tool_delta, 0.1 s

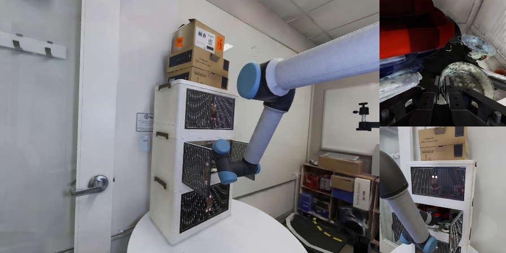R 118 273 937, -13 57 81, 94 -17 28, 7. Camera 623, 0 3 100, 100 -5 0

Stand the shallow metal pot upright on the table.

R506499498500501500493
